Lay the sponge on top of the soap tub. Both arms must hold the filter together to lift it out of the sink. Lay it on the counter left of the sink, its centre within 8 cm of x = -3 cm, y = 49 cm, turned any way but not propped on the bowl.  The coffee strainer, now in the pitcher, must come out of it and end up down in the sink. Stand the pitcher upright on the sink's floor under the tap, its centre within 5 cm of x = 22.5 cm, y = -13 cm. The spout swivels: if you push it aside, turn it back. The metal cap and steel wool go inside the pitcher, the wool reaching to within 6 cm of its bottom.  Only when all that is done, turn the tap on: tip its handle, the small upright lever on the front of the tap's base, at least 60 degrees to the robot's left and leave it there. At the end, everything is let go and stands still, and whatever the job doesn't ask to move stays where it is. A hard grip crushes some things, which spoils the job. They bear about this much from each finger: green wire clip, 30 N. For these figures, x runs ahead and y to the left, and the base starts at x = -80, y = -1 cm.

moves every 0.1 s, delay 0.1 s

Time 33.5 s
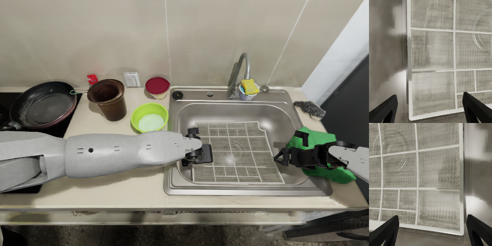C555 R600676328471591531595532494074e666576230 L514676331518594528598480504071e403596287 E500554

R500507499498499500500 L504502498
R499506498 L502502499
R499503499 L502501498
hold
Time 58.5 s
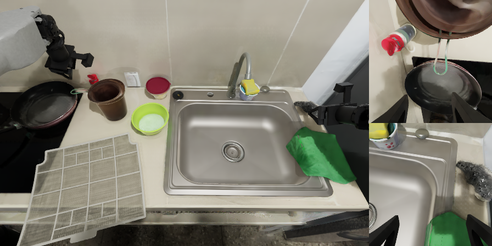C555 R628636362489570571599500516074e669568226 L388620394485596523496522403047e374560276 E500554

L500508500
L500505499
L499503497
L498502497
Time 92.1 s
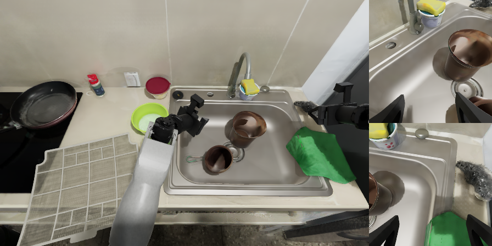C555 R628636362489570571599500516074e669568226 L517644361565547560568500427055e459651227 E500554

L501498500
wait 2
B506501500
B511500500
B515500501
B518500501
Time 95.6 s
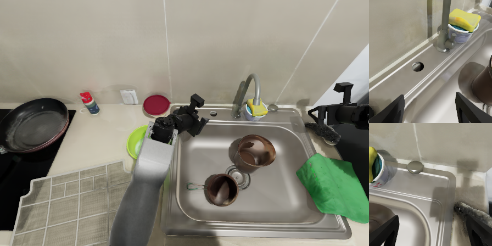C555 R630637362489570571599500515074e671570225 L520644360565546560568500427055e461652227 E500554

R495506504501501500500
R490513508503501501500
R481522513506500502495
R477529513507500502495
R479528511505500502492
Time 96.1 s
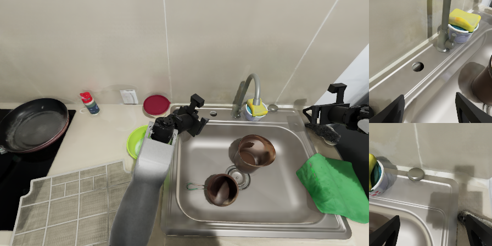C555 R626642367490564576599499514069e668576228 L520644360565546560568500427055e461652227 E500554

R479527512505500502490
R481525517506500501490
R482525517506501501495
R483523518504501501500
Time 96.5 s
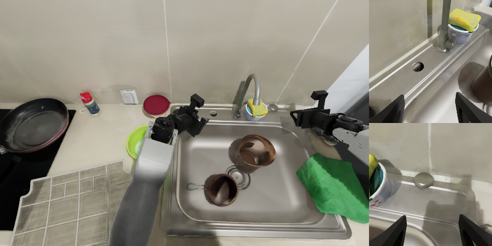C555 R619652373489557581599499513056e663587232 L520644360565546560568500427055e461652227 E500554

R486520517
R491514517502500501500
R493507516
R495505513
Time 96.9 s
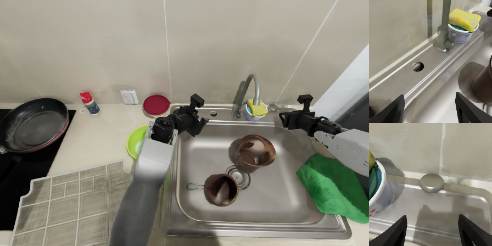C555 R615661378489556582599500513056e658596237 L520644360565546560568500427055e461652227 E500554

R497501508
R497501507e494508502
R498503506e494508502
R497505506
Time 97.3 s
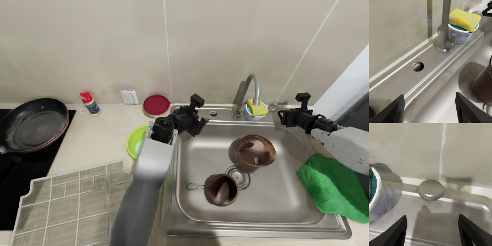C555 R615660382490554584599500513056e656598239 L520644360565546560568500427055e461652227 E500554

R496507504
R498505506
R498502508
R498499506
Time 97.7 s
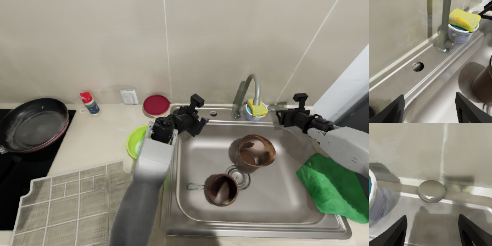C555 R614663384489555583599500513056e655601240 L520644360565546560568500427055e461652227 E500554

R498498503
hold
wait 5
R499504507
R498510513
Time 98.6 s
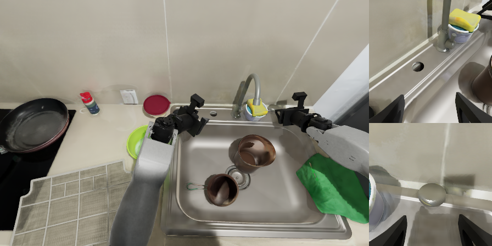C555 R614664385489555583599499513056e653602242 L520644360565546560568500427055e461652227 E500554

R496512518
R493511518
R495506512
R497504510
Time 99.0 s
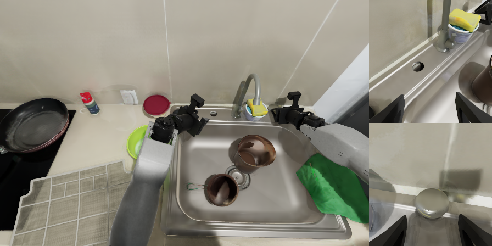C555 R613669391489555583599500513056e649606247 L520644360565546560568500427055e461652227 E500554

R499504510
R501504511
R499502508
R497502506
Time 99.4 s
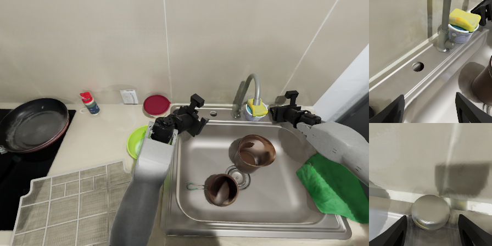C555 R613671394490555583599499513056e646607249 L520644360565546560568500427055e461652227 E500554

R498502506
R500502507
R499502507
R499501507
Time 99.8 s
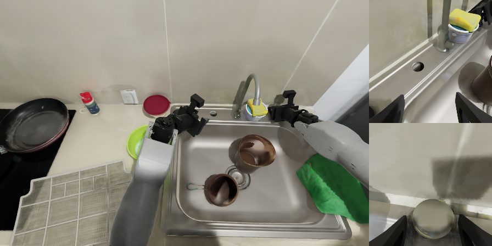C555 R612673397489555583599500513056e644608251 L520644360565546560568500427055e461652227 E500554

R499500504501500500495
R499499502501500500495
R500499500501500500490
R500499500500500501490
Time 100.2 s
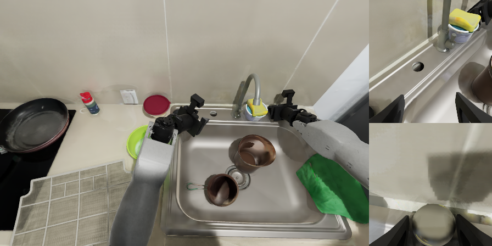C555 R612673398489555583599499513049e643609252 L520644360565546560568500427055e461652227 E500554

R500499500500500501490
R501498500500500500495
R501499499500500500495
R501499500500500500495
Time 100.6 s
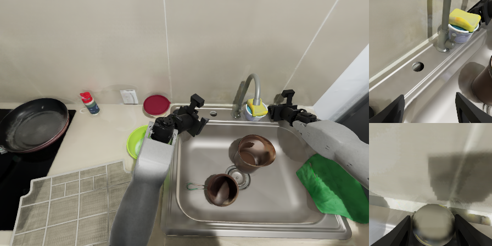C555 R612673398489555583599500514048e643609252 L520644360565546560568500427055e461652227 E500554

R500499500500500500505
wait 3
R501492492
R502484484
R506475469
R512470459
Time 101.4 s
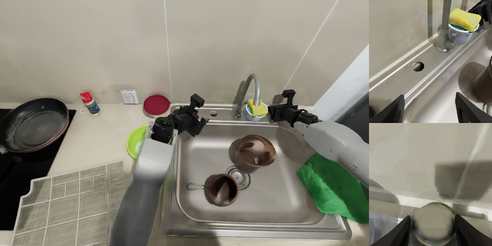C555 R610668392488554583599501514048e648605247 L520644360565546560568500427055e461652227 E500554

R511473458
R509480462
R505483465
R501490477e511489481
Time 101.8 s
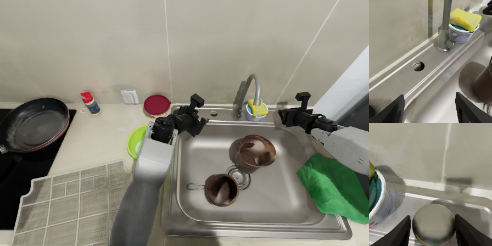C555 R614658377489554583599500513048e658597236 L520644360565546560568500427055e461652227 E500554

R496490477e509491483
R489490472
R482490463
R492492477
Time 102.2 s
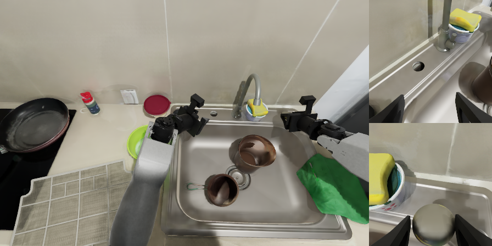C555 R609653367488554583599500514048e662592230 L520644360565546560568500427055e461652227 E500554

R492492479
R488489476
R476488469
R486493478
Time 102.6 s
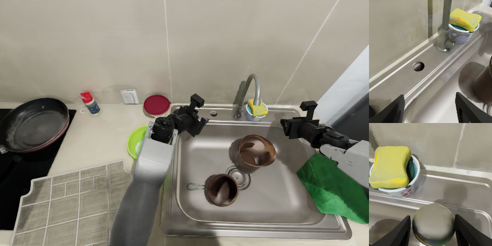C555 R604650358488554583599500514048e665587226 L520644360565546560568500427055e461652227 E500554

R488493480499498499500
R484492476498497497500
R478489470498495497500
R484493480498496498500
